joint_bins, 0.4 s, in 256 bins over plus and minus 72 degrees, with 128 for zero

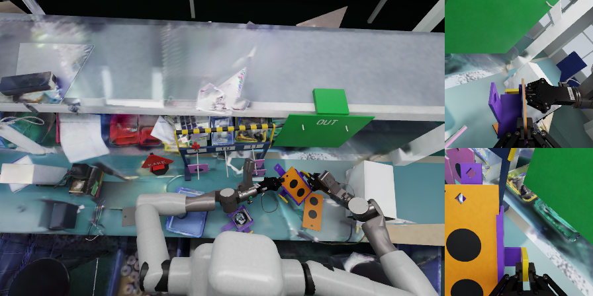R joints 65 108 -89 -116 53 0 24, 390 -353 188, 65 46 -60, 69 -68 23, 8. L joints -54 22 88 -109 -100 -9 18, 358 -217 232, 39 -91 -13, -59 -35 72, 4. Camera 77 54 1222, 39 -1 -92, 2 -100 2

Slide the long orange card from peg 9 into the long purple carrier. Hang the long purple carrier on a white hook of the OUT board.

128 128 128 128 128 128 128 0 128 128 128 128 128 128 128 74
